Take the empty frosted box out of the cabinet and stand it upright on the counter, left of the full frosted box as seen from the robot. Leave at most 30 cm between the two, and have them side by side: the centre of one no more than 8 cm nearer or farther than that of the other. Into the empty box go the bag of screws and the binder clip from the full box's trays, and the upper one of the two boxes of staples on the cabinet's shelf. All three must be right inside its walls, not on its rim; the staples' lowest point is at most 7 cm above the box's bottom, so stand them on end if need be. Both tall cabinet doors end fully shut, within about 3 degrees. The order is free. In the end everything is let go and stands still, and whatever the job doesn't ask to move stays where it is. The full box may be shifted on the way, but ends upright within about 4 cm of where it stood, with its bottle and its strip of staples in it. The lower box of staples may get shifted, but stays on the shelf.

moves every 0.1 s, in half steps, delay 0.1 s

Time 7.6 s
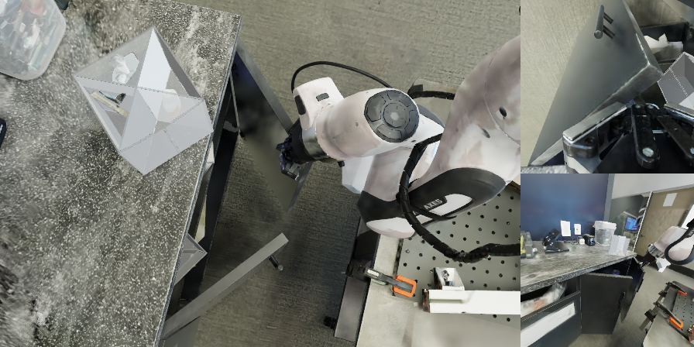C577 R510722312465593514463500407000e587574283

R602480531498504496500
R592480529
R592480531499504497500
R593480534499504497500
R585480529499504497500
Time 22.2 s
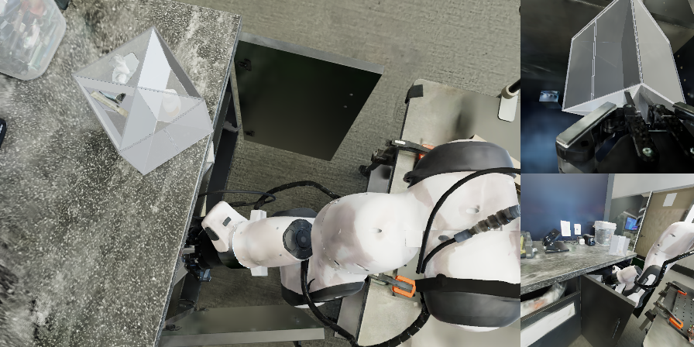C577 R454763264429571498502500400016e560640264

R481514506
R484516506
R484516506500504500500
R482518505
R482520505
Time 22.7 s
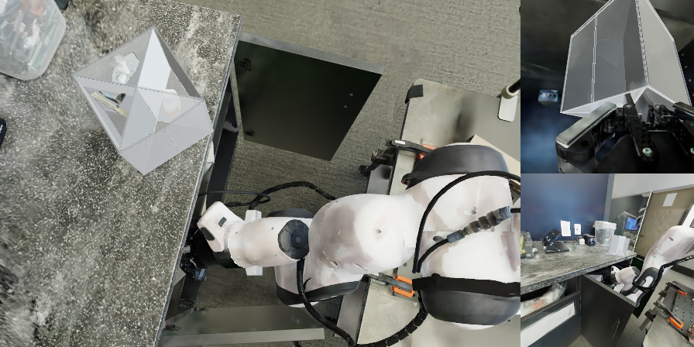C577 R451765265428570499502501400016e561644264

R487516505
R489512505
R492508504
R494504505
R495504507499504497484
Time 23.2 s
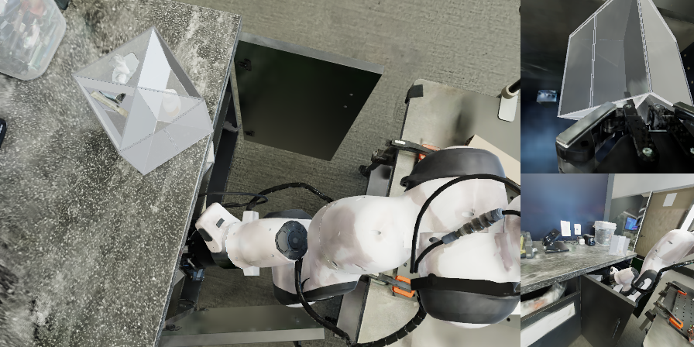C577 R449767264428569499503501400016e561648264

R495504507499504497484
R497504505498504499485
hold
hold
hold
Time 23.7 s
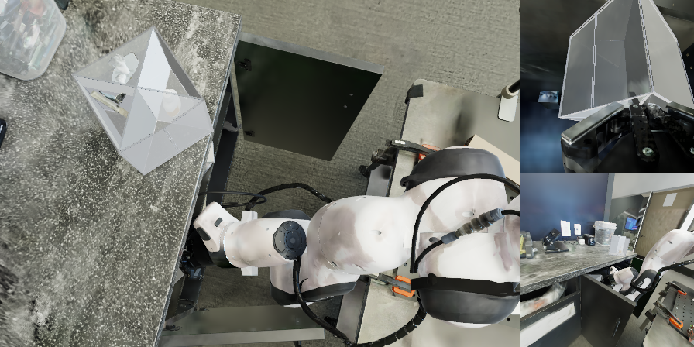C577 R449767265428570499501500400004e561648264

hold
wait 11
R514494500499500497496
R524486500499500494496
R543478500500500490496
R560470500500500486496
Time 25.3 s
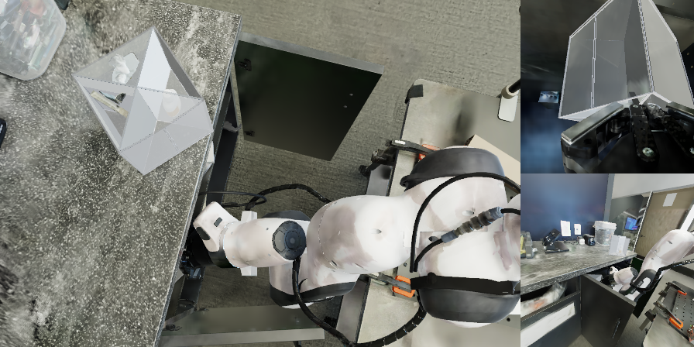C577 R449767265428570499501500400004e561647264

R578462500501500481496
R589454498500500478496
R600444498500500476496
R609432497501500474496
R616426500501500474496
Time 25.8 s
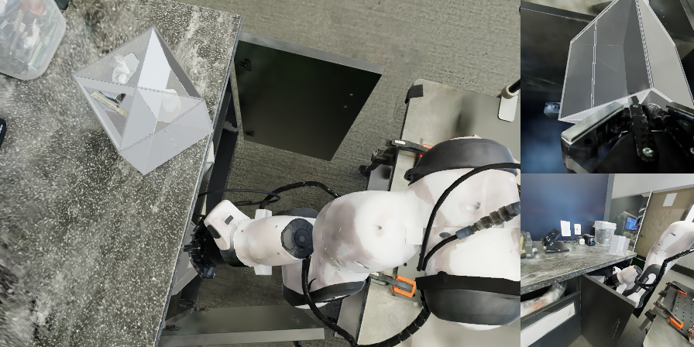C577 R457766266434575500500500400004e560639265

R620422502501500474496
R603426502502500479496
R601424504502500479496
R604424508502502479496
R598426509501502481496
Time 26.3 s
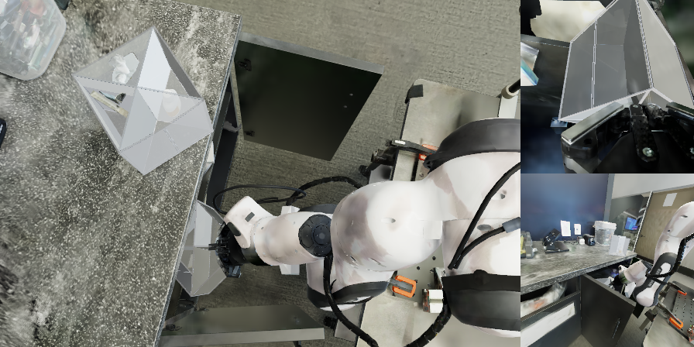C577 R475761266445584500499499400004e560621265

R603420509501502484496
R607416510501504484496
R600418510502504487496
R603414509502504487496
R604410511502504487496
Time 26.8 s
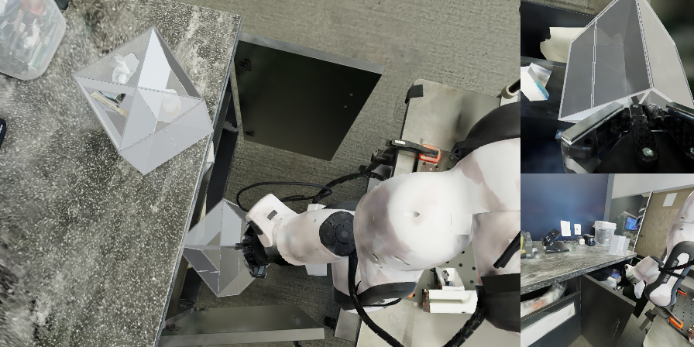C577 R489755266453589500498499400004e563608265

R597412510502504489496
R604398511502504489496
R608384508503506492496
R602362507502504497496
R578378507
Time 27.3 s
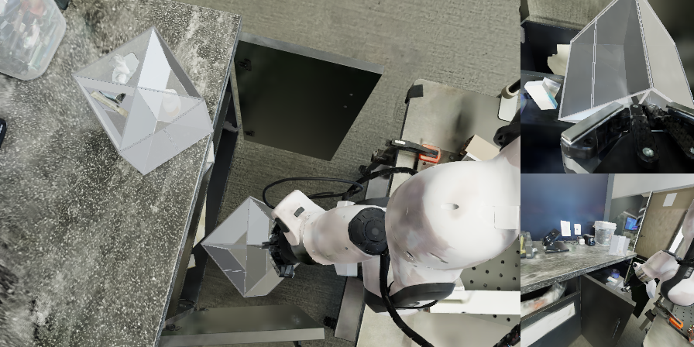C577 R502748266459591500497499400004e567597265

R568366503503504502496
R551354503504502508496
R543340500504502512496
R533328498503502517496
R532360500501502513496
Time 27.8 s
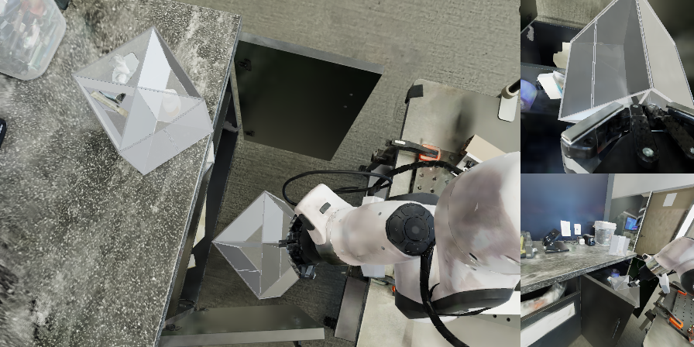C577 R510731266458591501496500400004e577581264

R529358500501502513496
R529358500502502516496
R527346499502502518496
R527334496501502520496
R527328492501500520496
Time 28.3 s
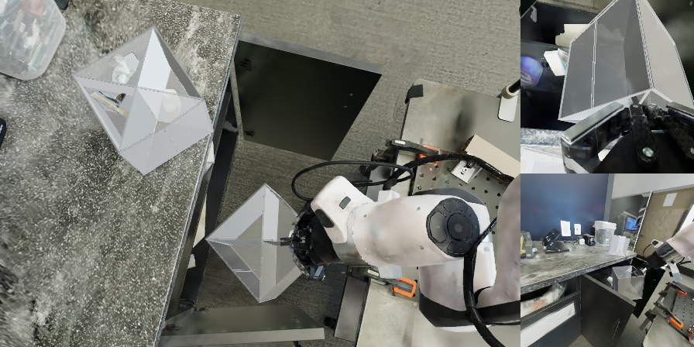C577 R510709266449586502497500400004e593566263

R527324492499500519496
R527326492499500519496
R516330487496500519496
R507334483496500519496
R490344476496498519496
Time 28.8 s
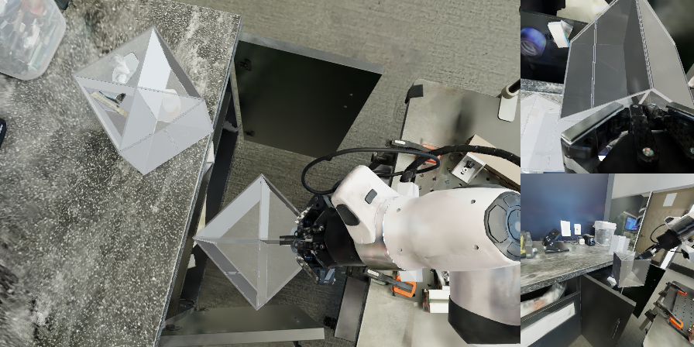C577 R508683264440580502498502400004e613554262

R476352471498498518496
R455366467496496517496
R435374468497496515496
R420394479498498513496
R411414488498498513496
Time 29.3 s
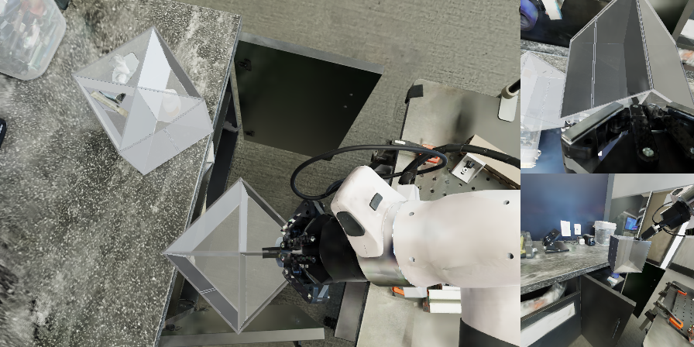C577 R500663258435576499502501400004e627551261

R420434494498500511496
R413460499498502511496
R407478502499502509496
R410486504499502509496
R403494507499502509496
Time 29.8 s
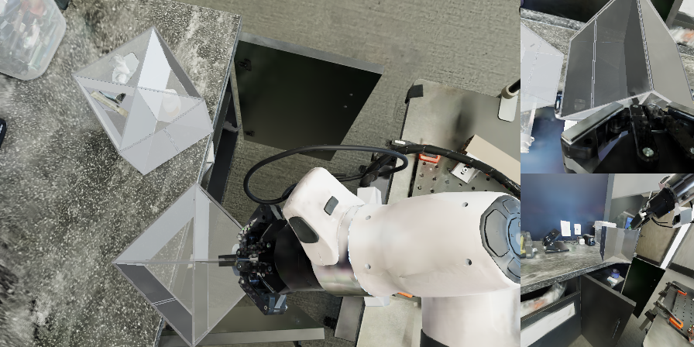C577 R486656256432573498503500400004e621552261

R398498511499504509496
R404494512500504510496
R402498513500504510496
R400500512502502511496
R415494507500502510496
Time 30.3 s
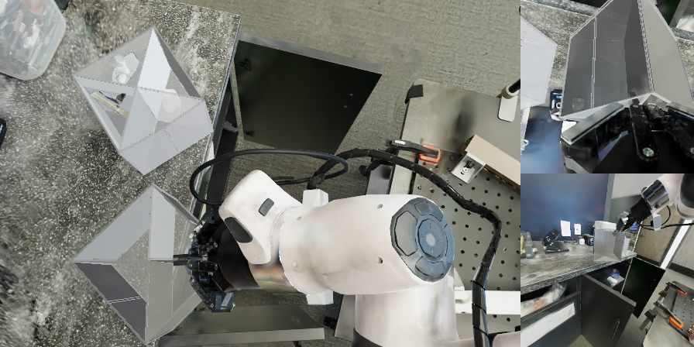C577 R471661256432573498503500400004e606558261

R428496509500502510496
R440498510500502510496
R453500512502502511496
R459502511502502511496
R466502511502502511496
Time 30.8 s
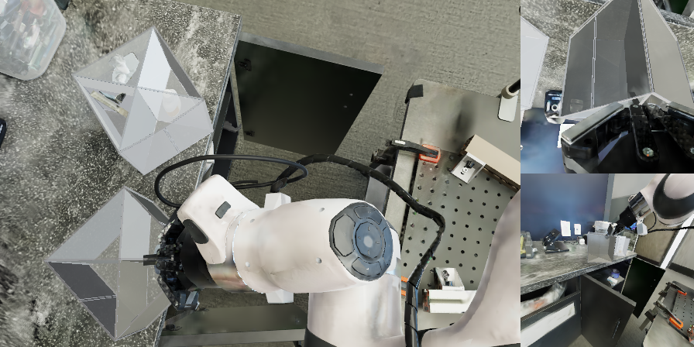C577 R460668256431573498502500400004e595564261

R472500510500502510496
R476492510500502510496
R483484508502502508496
R488486507500500507496
R491488506500500507496
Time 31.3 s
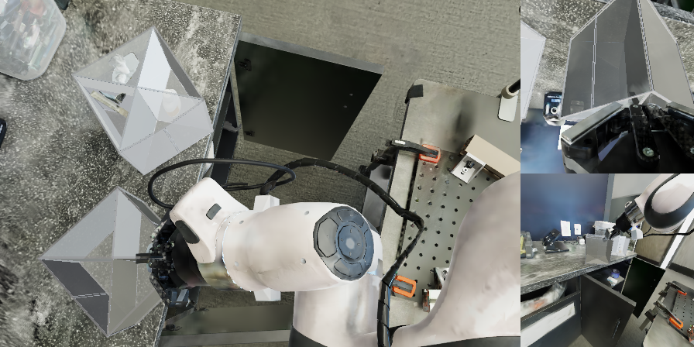C577 R457672257430571499501500400004e590567261

R491494506501500506496
R490498508
R491502506
R493502507
R495502507
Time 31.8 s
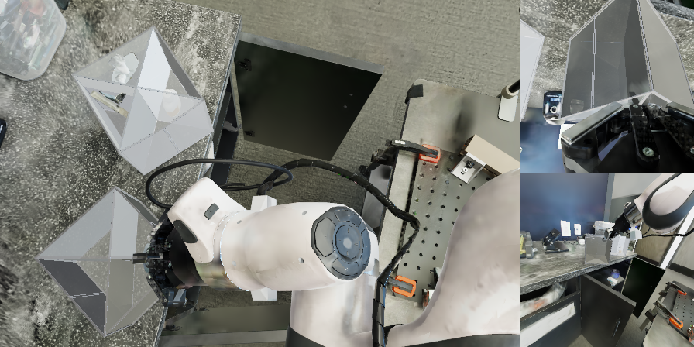C577 R456672257429571499501499400004e589568261

R498502506
R500502507
R500502507
R501502506
R501502506
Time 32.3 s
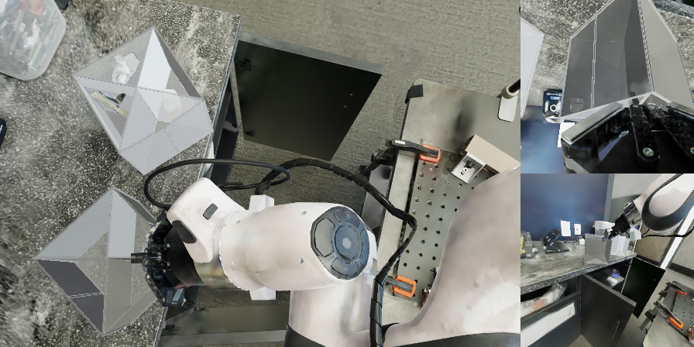C577 R455672257428570499502500400004e589569261

R504502505
R504502505
R504502505
R504502505
R505502503
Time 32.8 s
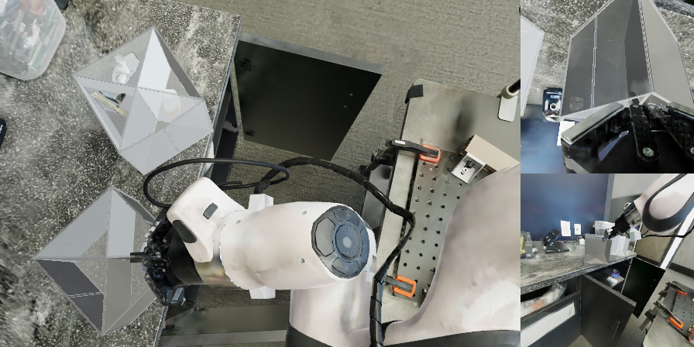C577 R455672257428569499502501400004e588569261

R505502503
R504502501
R504502501
R504502501
R504502501
R504502498
R501500496
R501500496500500500514
R501500496500500500514
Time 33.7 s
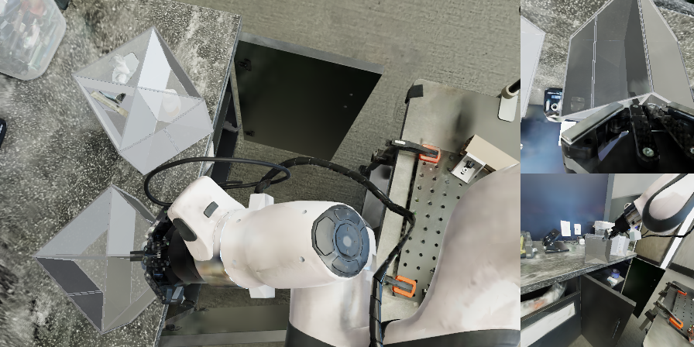C577 R455672258428569499501500400004e588569261

R501500496500500500514
R500494493
R500492490
R500492490
R498492492
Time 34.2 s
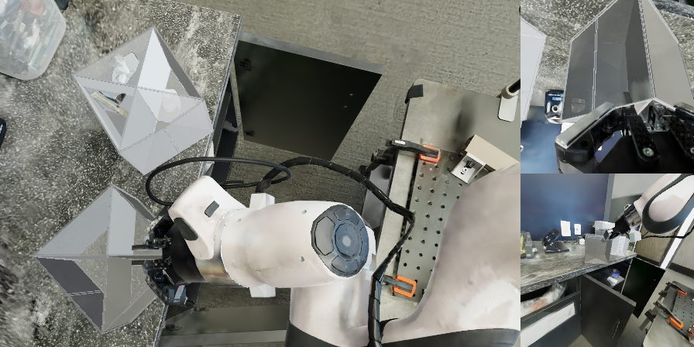C577 R455673258428570499501500400018e588569261

R499490494
R499490497
R499490497
R499490497
R504470498
R510452500
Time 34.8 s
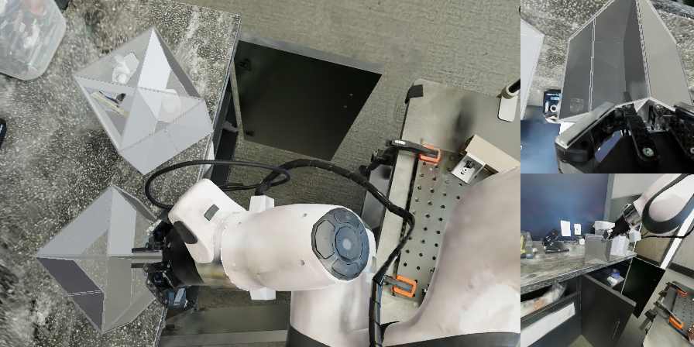C577 R455673257428569499502500400018e588569261

R515436503
R522430507498502496500
R524438533494510491500
R519448557492518487500
R512464581490526483509
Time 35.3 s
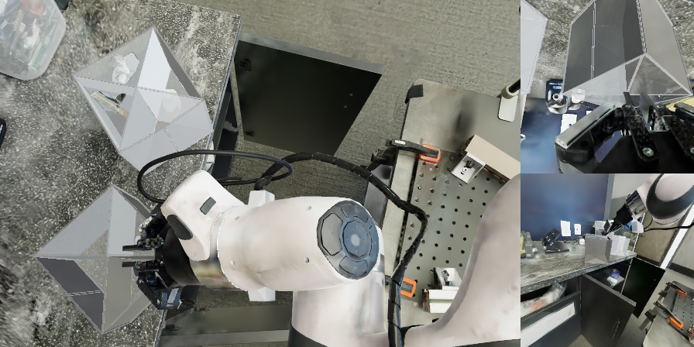C577 R455662259428570500500499400018e594565260

R503476592486530481509
R492484579487526484508
R483486578486526485505
R478488582486528485505
R478492575487526487505
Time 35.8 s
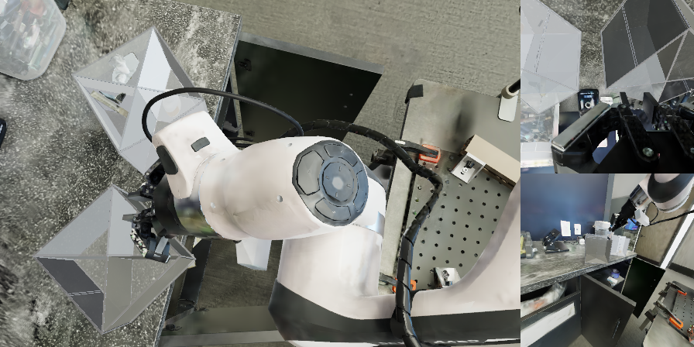C577 R456657273436576505484493402027e598562260

R473492578489528485506
R470496583487528484505
R467502577489526485505
R463504583489528485500
R461508589487530484500
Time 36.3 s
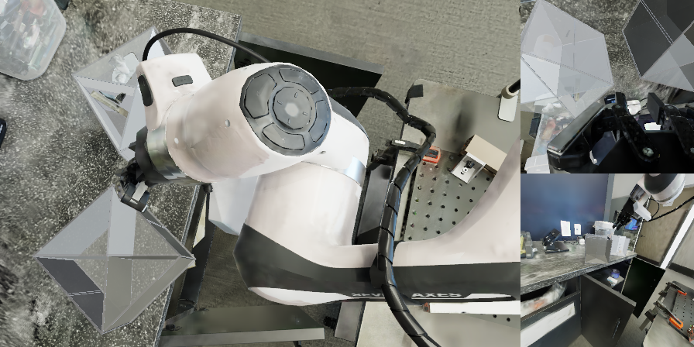C577 R455654289446584509463487408037e596563262

R462510581489526485500
R459512588489528485500
R459512593487532484500
R460514579489528485500
R459516586489528485500
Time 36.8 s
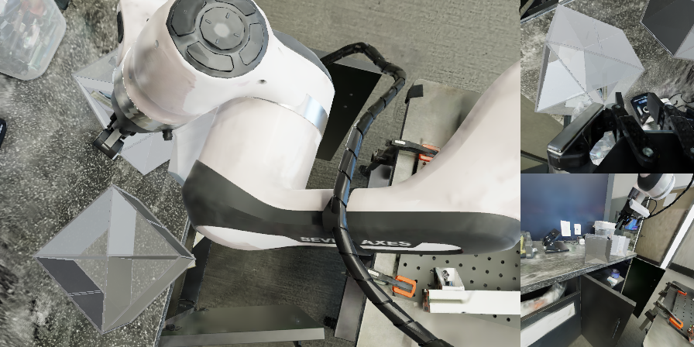C577 R452653304457590511445484418037e590568265

R458518590487530484500
R461518578489526485500
R460518579490526486500
R460518572489524488500
R463518569491522489500
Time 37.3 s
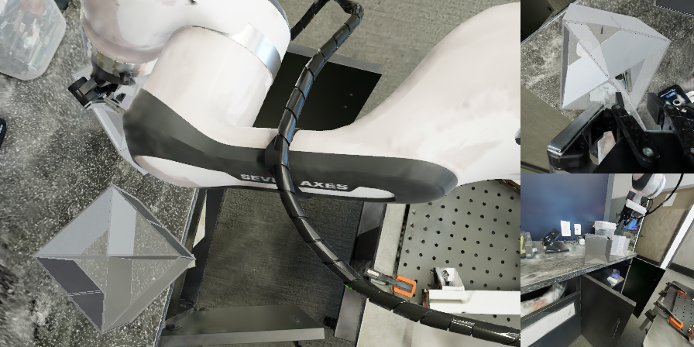C577 R449654317469594511430485430037e582576269

R464518563492518490500
R470518547495512494500
R473518540495510494500
R476518535493510495500
R479516534495510497500
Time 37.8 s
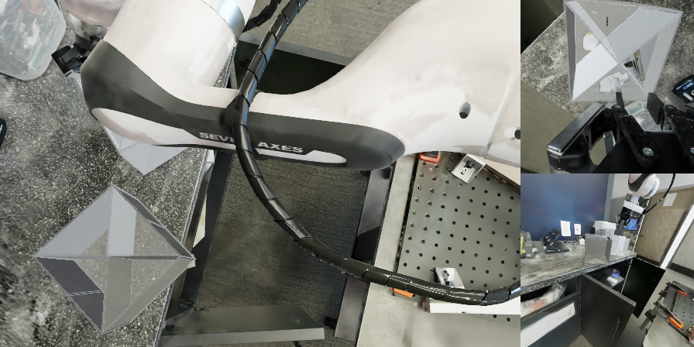C577 R446654324475596509422486439037e575585274

R481516535495510497500
R484516535495508497500
R484516535495508497500
R484518535495508497500
R485518529497506498500
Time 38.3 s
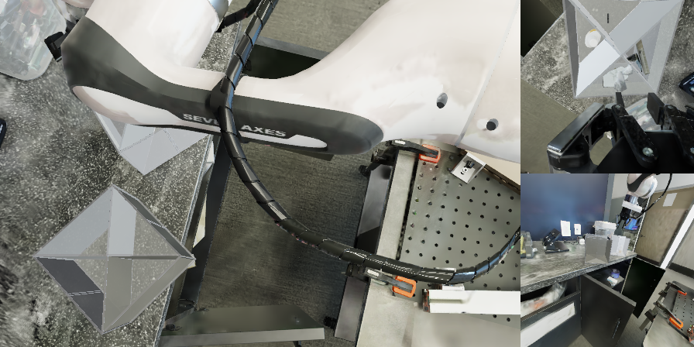C577 R445654328478597509419487443037e572591277

R487518523
R488518518
R491516513
R494516513
R495516514
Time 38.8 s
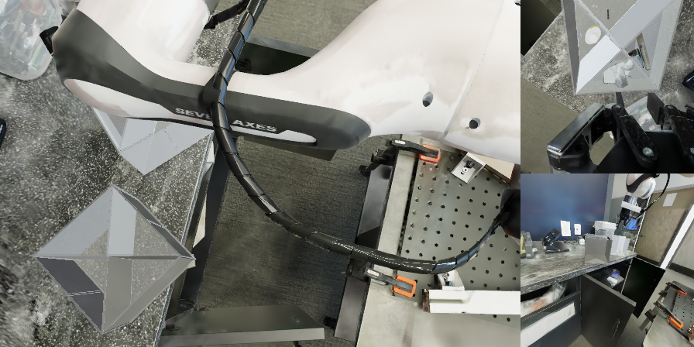C577 R444655330480597509418488445037e570596279

R495514514
R496512509
R496506502
R497500498
R499496494
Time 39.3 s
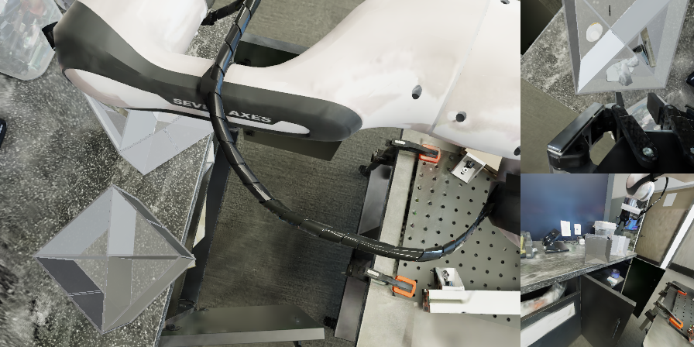C577 R443657332480598508417487446037e569598281

R501496496
R502498497
hold
hold
R504500501
R504500501
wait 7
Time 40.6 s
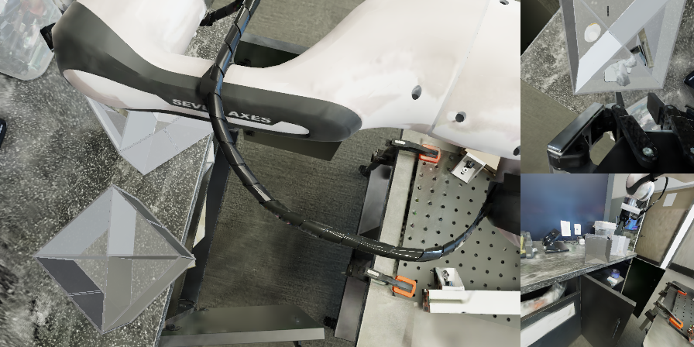C577 R443657332479598508417487445037e569599281

hold
hold
hold
hold
hold
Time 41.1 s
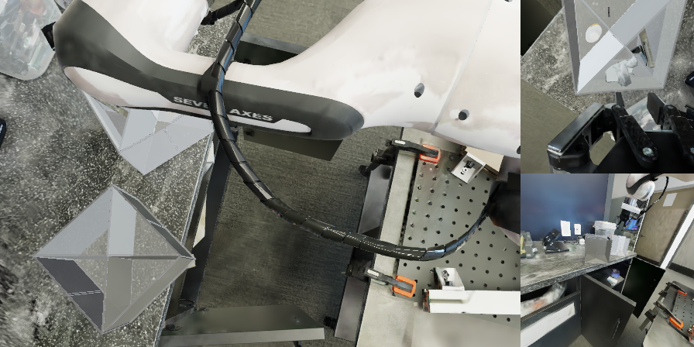C577 R444656332480598508417487446037e569598281

hold
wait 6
R499518502499498497500
R501538503
R501552503499496494500
R498560503
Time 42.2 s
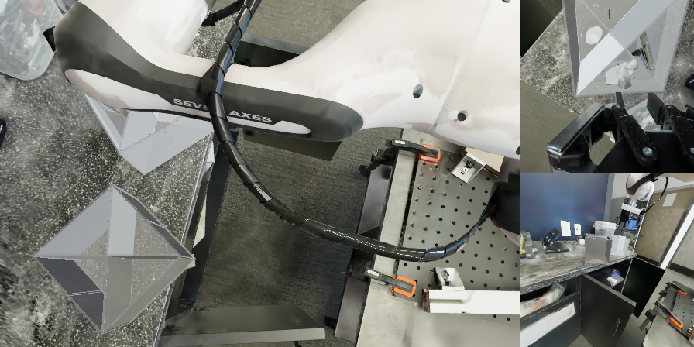C577 R444657331480598507418487445037e569598281

R495546504
R494538505
R494532505499500497500
R497530505e492524509
R497528505e492524509
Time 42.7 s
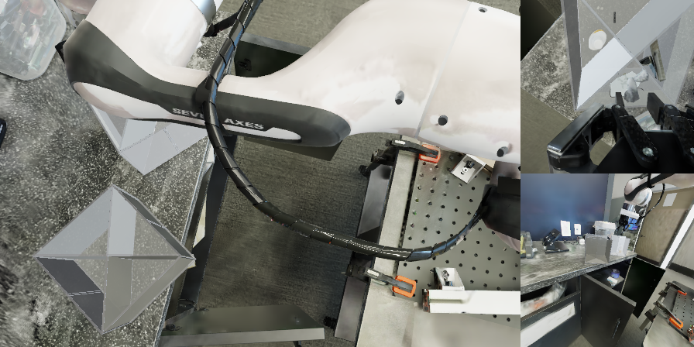C577 R445666331483598506418489444037e568600281

R497526505
R495526507
R495526507498500499500
R495526507
R494522505
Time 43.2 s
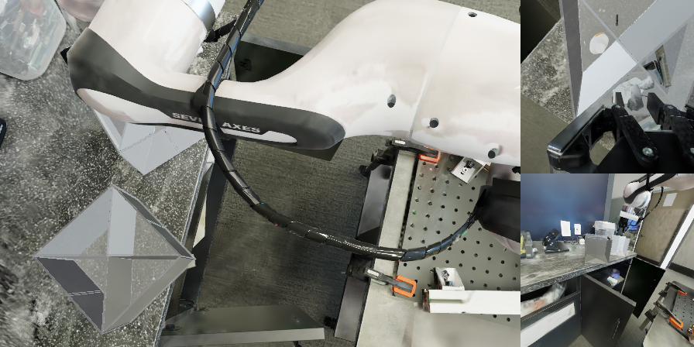C577 R445670331484599506418490444037e568601281

R493516507
R493510507
R492506509
R492506509
R492506509500500500463
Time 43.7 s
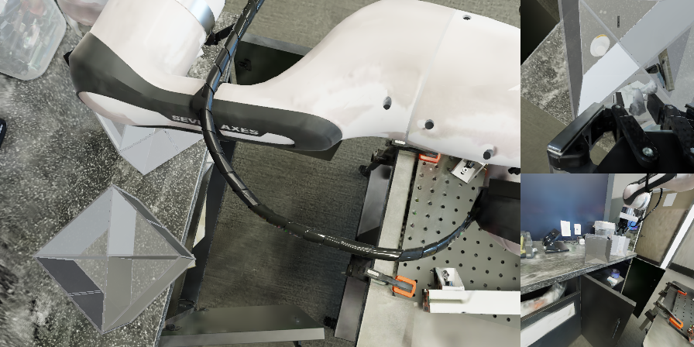C577 R445671330485599506418491444037e568602281

R492504509502500501463
R491504506502500501464
R493502503500500500480
R497502501500500500481
R500502500500500500481
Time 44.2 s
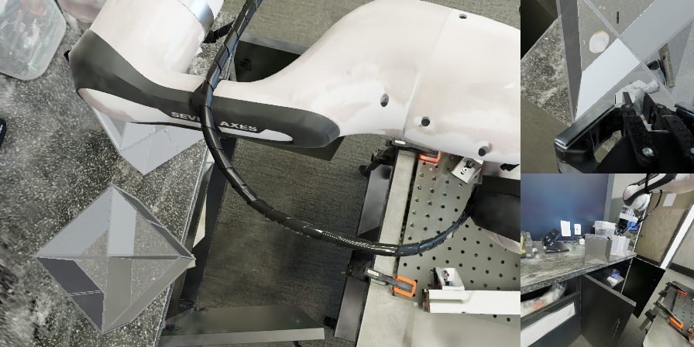C577 R444672331484599506418490444019e567604282

R504502498
R504502498
R504502498
R504502498
R504502498
R504502498
R504502498
R504502498
R504502498
R504502498
R504502498
R504502498
R504502498
R504502498
R504502498
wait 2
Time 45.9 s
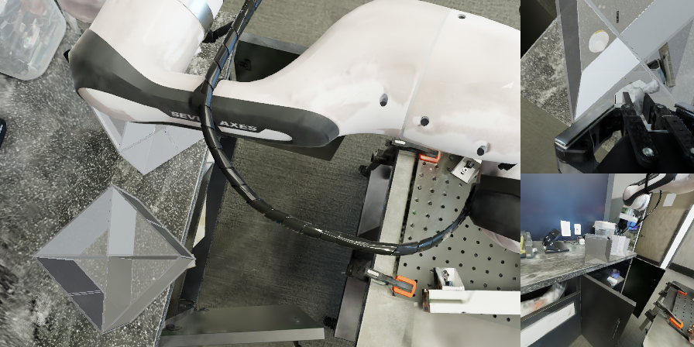C577 R444672332484599506418490444019e567604282

hold
hold
R497474501
R497448501502500501490
R494420501502500504490
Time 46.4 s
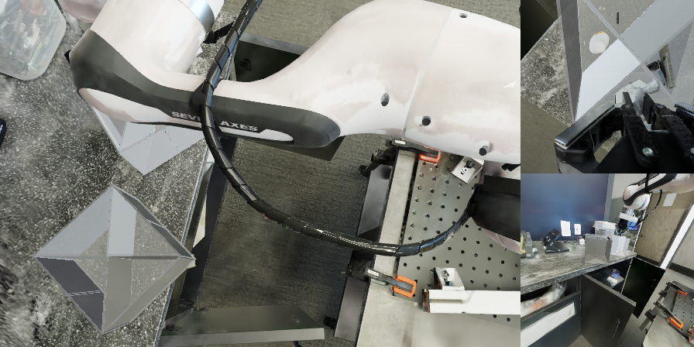C577 R445672331484599506418490444019e567603282

R492394502503500507490
R491380496504500508490
R491378492504500508490
R489406463504498505490
R487436441503496502490
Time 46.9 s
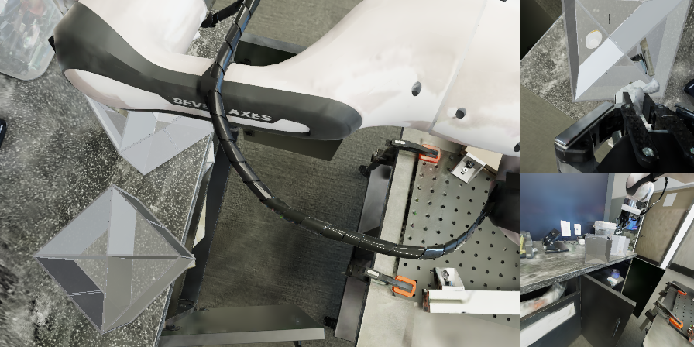C577 R444657329481598505419487443019e569598281

R488462436
R489480427504498498490
R491484424502500497490e500484468
R493480435
R494478431501500498490
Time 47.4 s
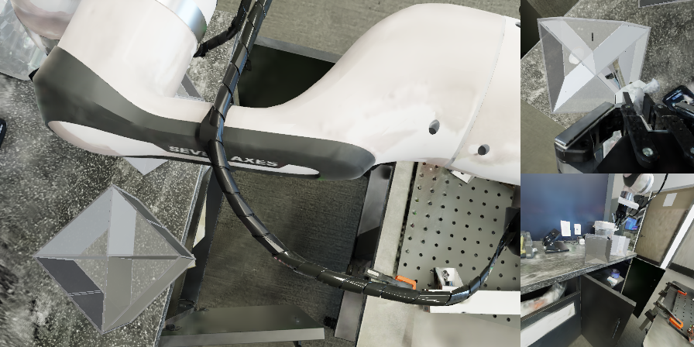C577 R442654314481598504421487440019e569595275

R495476426
R495474433501500498490
R494474428501500498490
R491474424500498500490
R493476432
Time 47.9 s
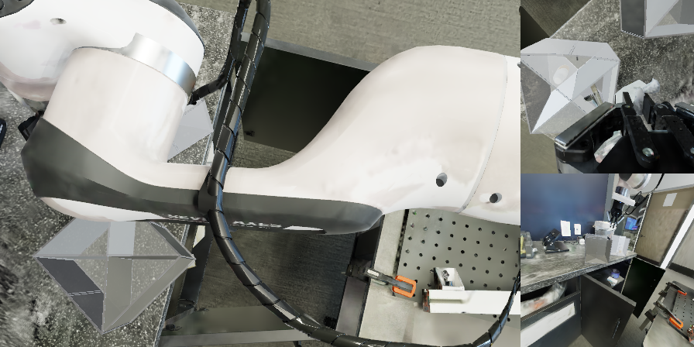C577 R440654299483599502423488437019e569593270

R492478429501500498490
R492476427501500498490
R492476434
R489480434502500501490
R489484442
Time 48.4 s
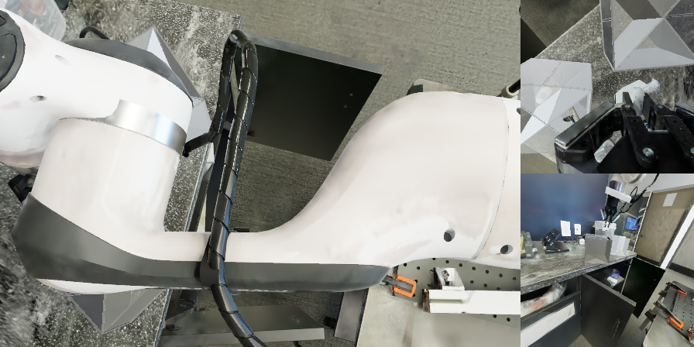C577 R440654284485599500425488435019e569593265

R489488449503502499490
R489490459e491516492
R490488479
R487490487
R486492493
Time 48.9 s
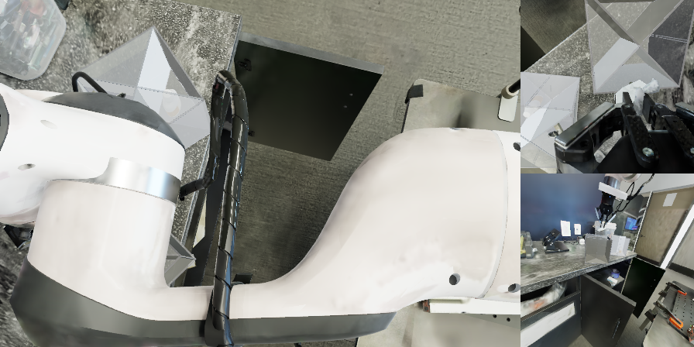C577 R439655272486599499426489434019e569593261

R486494495
R486496493503504502490
R486496493e487524498
R483494493503506502490
R483494493503506502490e487526498
